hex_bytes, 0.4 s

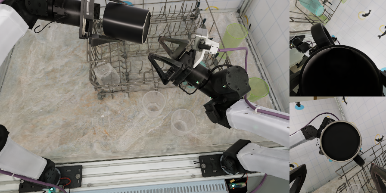R 35 367 313, -83 -36 42, 29 37 88, 95. L -62 331 365, 96 28 4, 20 -76 62, 81. Camera 686, 0 90 44, 100 0 0

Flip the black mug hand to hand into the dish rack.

82C84B9F68047FD8010107F48027FE800800800644
